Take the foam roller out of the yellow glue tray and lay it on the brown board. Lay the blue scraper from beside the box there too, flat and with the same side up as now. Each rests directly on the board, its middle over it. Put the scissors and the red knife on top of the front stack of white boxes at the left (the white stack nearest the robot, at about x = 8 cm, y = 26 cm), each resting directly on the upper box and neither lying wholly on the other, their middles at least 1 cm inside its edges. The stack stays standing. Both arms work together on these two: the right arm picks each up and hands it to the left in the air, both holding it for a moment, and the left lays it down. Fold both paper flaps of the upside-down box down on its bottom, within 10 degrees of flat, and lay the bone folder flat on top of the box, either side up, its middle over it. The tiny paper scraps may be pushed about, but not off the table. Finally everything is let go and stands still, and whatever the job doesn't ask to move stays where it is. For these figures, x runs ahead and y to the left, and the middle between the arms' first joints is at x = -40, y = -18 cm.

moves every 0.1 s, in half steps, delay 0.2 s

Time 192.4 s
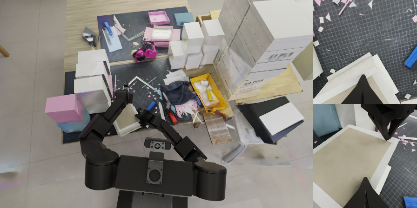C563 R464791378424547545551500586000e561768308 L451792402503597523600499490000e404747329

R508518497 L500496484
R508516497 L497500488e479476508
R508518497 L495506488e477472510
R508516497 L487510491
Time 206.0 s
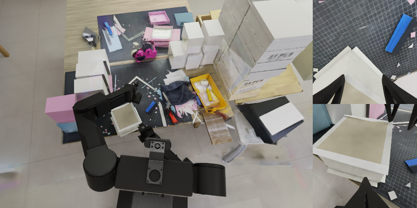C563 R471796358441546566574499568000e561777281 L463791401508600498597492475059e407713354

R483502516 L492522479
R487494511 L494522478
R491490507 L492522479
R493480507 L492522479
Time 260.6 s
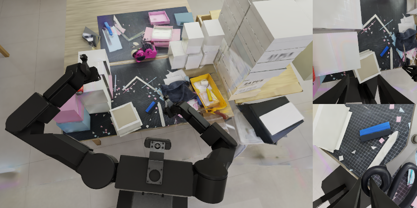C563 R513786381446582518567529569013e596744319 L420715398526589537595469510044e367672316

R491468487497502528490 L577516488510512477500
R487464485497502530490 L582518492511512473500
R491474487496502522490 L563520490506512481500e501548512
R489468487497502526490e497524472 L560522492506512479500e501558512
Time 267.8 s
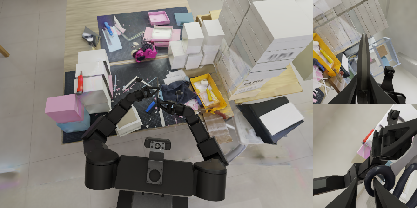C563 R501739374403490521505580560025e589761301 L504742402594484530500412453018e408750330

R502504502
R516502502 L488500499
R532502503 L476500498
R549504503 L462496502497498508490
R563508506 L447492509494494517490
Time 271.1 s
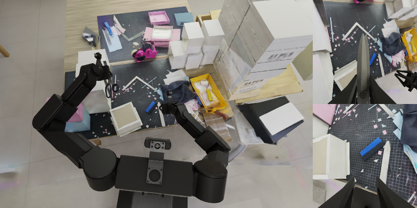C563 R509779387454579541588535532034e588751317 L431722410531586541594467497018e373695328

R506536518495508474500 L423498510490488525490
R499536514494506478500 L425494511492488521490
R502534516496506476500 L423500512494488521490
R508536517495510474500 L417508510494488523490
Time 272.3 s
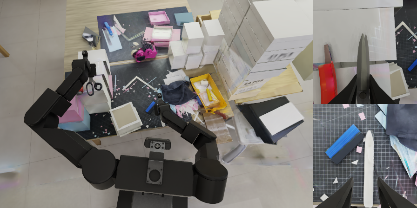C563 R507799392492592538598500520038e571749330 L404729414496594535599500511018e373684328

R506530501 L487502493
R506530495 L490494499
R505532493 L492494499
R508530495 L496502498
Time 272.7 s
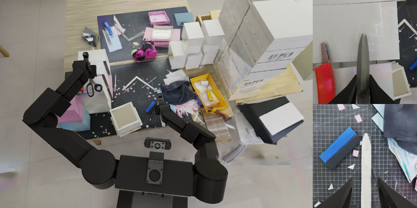C563 R508802394493592539598499520038e570750329 L404730414496594535599500511018e373682328

R506528495
R506524495 Le502480502
R506520495 Le502480502
R506514495 L498496500
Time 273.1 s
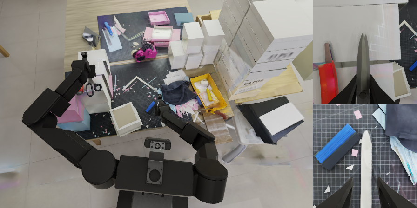C563 R508805393494592539598499520038e570750329 L404730414497594535599499511018e373682328

R506512495
R506510495
R506510497
R504510498 L502504498
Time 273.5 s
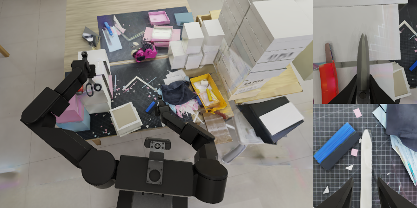C563 R508806393494592539598499520038e570751328 L403729414496594535599500511018e373680328

R504508498
R502504498
hold
hold
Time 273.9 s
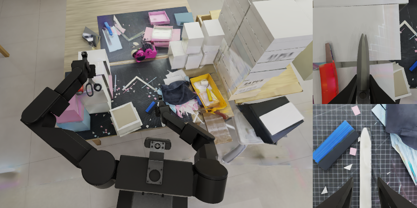C563 R509807393494592538598499519038e569751328 L403730414496594534599500512017e373680328

hold
hold
hold
hold
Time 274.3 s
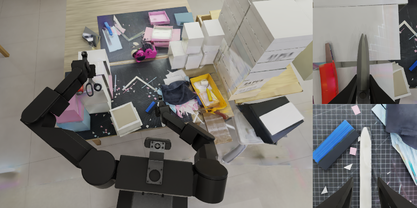C563 R509807393494592538598499519038e569751328 L403729414496594535599500512017e373680328

R500508500 L498508498498498500490
R500518500500500498500 L496516498498496500490
R502530500 L496524496
R500536498 L495532494498496498490
R502534496 L497532492
R504528498 L497532492
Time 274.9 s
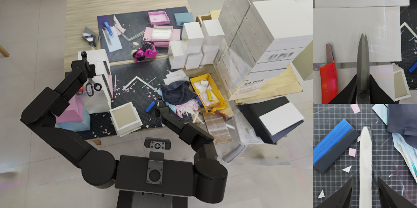C563 R509811393494592539598498519038e568752328 L403731414495593536599499514017e373680328

R502516500 L500520496
R502510502 L500514496
R500508500 L502512496
R498508500 L502512496e502492502
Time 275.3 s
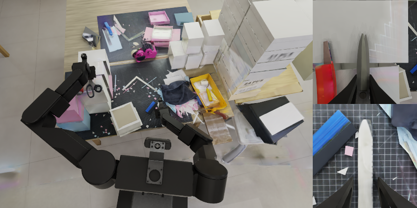C563 R509815393495592538598498519038e567753327 L402733414495594535599500515017e373681328

R500508498 L502512496e502492502
R500508496 L496508496
R500508496
R500508496
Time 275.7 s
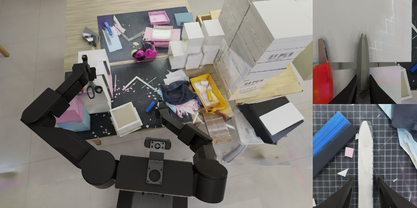C563 R509815394494592538598498519038e567753327 L402735413495594533599500515017e373680328

R500508496498498498489 L500500500500500500518
R500508496498498498489 L500502500500500500518
R504508498498500498493 L500502500500500500515
R512506499
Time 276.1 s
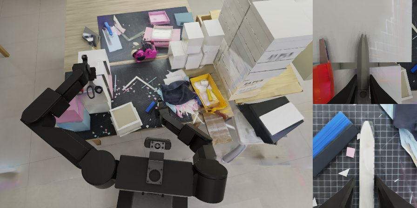C563 R508815393493592538598499520027e567753327 L402735413495594533599500515032e373680328

R510506499
R508506499
R506504499
R506504499500502498493
R506504499500502498493
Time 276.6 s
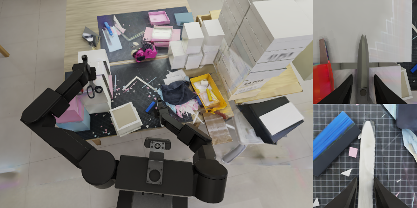C563 R508815393493592538598499520027e566753327 L402735413495594534599500515034e373680328

R506504499500500498495
R506504499
R506504499
R508506499500500498506
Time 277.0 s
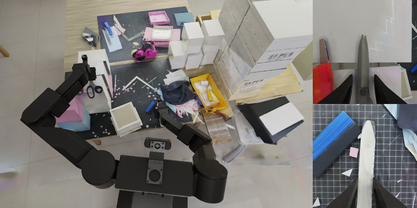C563 R507815393493592538598499520024e566753327 L402735413495594534599500515034e373680328

R508492497 L500482496
R508478495 L499464494
R505454493 L497442490
R504434498 L499432488
R492424503506496503500 L503434488
R483420510509494505500 L503442490
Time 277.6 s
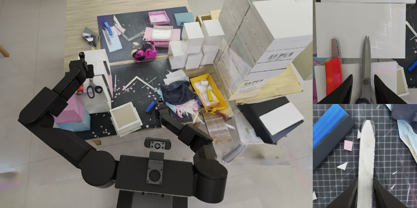C563 R511813390497594533598497517024e568753327 L401725411496594533599499516034e372677326

R483434512510494503500 L503464492
R489450509508494501500 L501476494
R491466507506496501500 L502492496e502480498
R491468511508496503500e504498500 Le502482498
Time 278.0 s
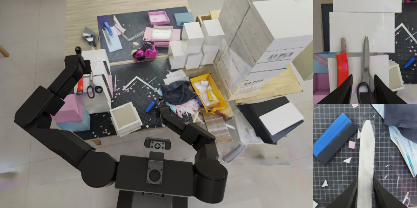C563 R510805389496594534598498518024e571751328 L401716410496594534599498516034e371673324

R493472511506496503500 L502502496
R491476507504498504500 L502506496
R490478505 L502504498
R488480505504496504500 L502504498
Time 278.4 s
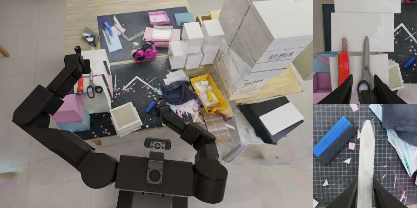C563 R510804390496593536598497518024e571751328 L401715410496594534599499516034e372671324

R492484503 L502504498
R498490502 L502504498
R500492504
R502496504
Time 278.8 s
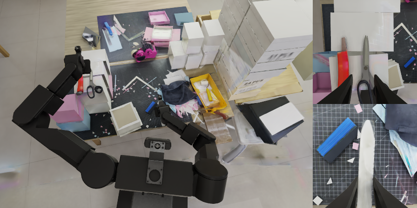C563 R508802390494593536598498520024e571751328 L401716410495594534599499515034e372671324

R502496504
R502496502
R500496502
R498498502
hold
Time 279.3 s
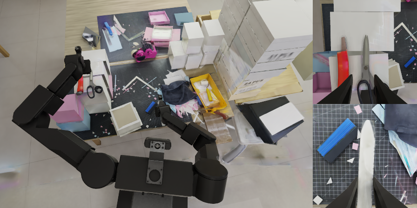C563 R509802390494593537598498520024e571750328 L401716410495594534599499516034e372671324

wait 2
R490484499500492500500
R480470498500482500500
R468448497502470500500
R463442492502464500500
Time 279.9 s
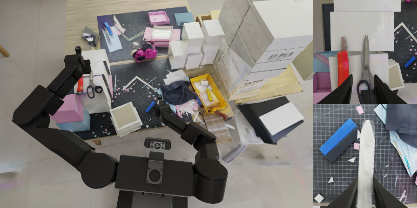C563 R507799391492593536597498525024e572749330 L401716410495594534599499516034e372671324

R456442486500460500500
R456444486500460500500
R452452487502462500500
R450460487500462500500
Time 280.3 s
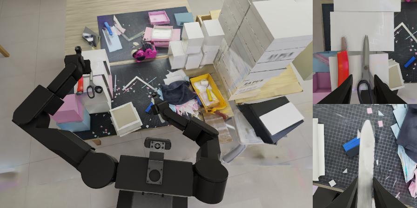C563 R499787389483593533587498550024e574743334 L401716410495594534599499516034e372671324

R444472481498462500500e487462531
R440478486500462500500e479460534
R430486485502460500500
R426496481500462500500
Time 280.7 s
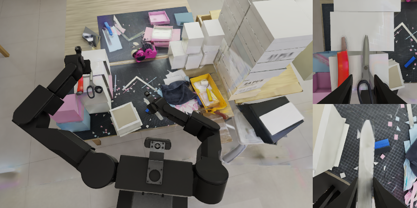C563 R490780387475593528570498571024e572736340 L401716410495594534599499516034e372671324

R428510481498464498500
R428512485498464498500
R426512487498464496500
R428512487498464496500
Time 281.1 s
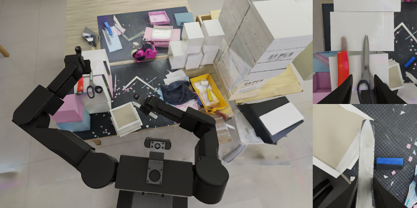C563 R475779383467592520547498588024e564731345 L401716410495594534599499516034e372671324

R428514487498466498500
R430514487498466498500
R430518487498466496500
R429520489500466496500
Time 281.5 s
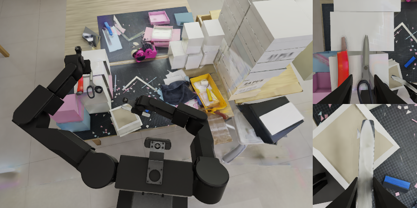C563 R461780379463592510521498598024e552726349 L401716410495594534599499516034e372671324

R449542495498478496500
R474566501498490496500
R500568504
R510558501497504494500
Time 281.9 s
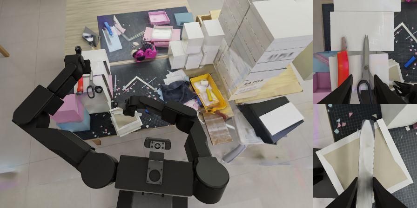C563 R448784378460592503501496600024e540723350 L401716410495594534599499516034e372671324

R505536493
R501522490
R499514490496500500516
R499514490496500500516
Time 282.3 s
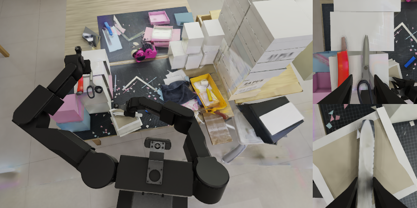C563 R450789379462593504502496600024e538724350 L401716410495594534599499516034e372671324

R499514492496502498511
R499514492
R497512492
R495506492
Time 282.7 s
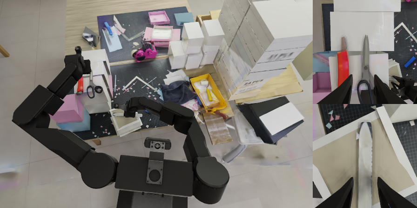C563 R451790379463593504503497600038e538724350 L401716410495594534599499516034e372671324

R496502496
R500478498
R502456498
R522446516505508506494
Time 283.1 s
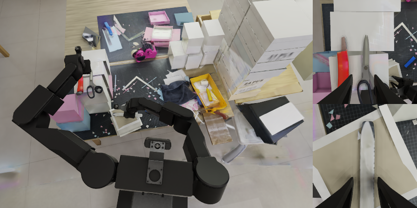C563 R451791378464593502503499600038e539724350 L401716410495594534599499516034e372671324

R548448536507520509494
R560464540505520506500
R562476536503520506492
R556480535505524508492
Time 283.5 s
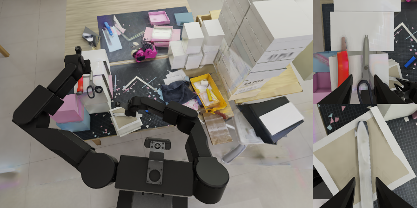C563 R458785381463592507514498599032e545725350 L401716410495594534599499516034e372671324

R549480527505520508500
R563496528503522506494
R565500532503526508494
R557496529503522508500
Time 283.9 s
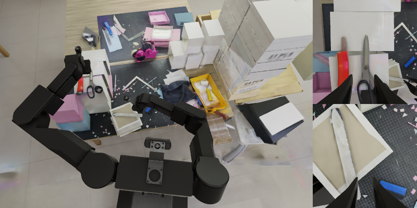C563 R467783388461591515530497595021e556726349 L401716410495594534599499516034e372671324

R559500530503522506494
R560500534505526508494e546524477
R557504529503522508500e542526476
R563512528501524508500
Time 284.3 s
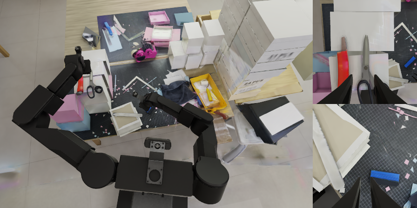C563 R478783394461589524546496589011e565729346 L401716410495594534599499516034e372671324

R564510536503526506500
R562508534505524506500
R561518532505524506495
R565528532502524504495
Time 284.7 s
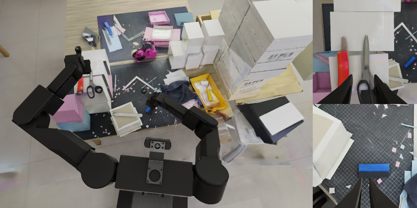C563 R489787400461587531560499580011e571734342 L401716410495594534599499516034e372671324

R563530530500524504500
R553544527502520502496
R540554520502512500500
R531558511498508498500
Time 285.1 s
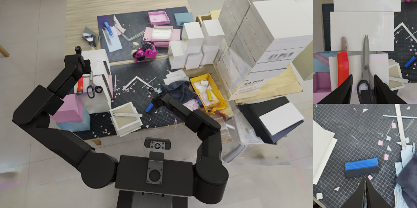C563 R497792405462584538570500571000e575736339 L401716410495594534599499516034e372671324

R525536510498508498500
R511526507e493516493
R498522502
R498526500
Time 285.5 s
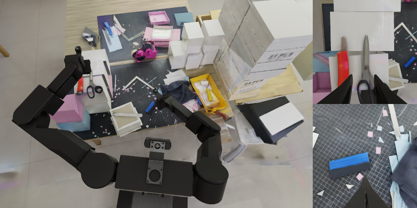C563 R502800407465585540574499568000e574739337 L401716410495594534599499516034e372671324

R504522504
R507516505
R502516502
R498516500
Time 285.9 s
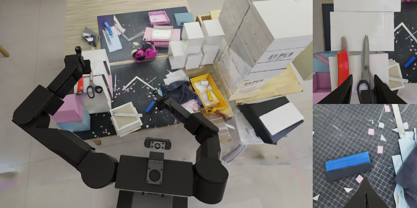C563 R502805407464585539574500567000e573741336 L401716410495594534599499516034e372671324

R500516502
R502514502
R504510502
R502504500
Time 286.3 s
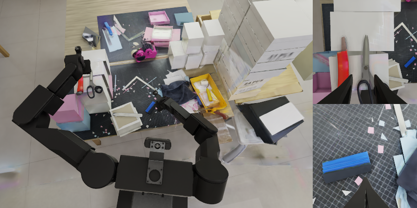C563 R502807408464584540574500567000e572741336 L401716410495594534599499516034e372671324

hold
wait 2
R498508500
R498514500502498500500
R500526500
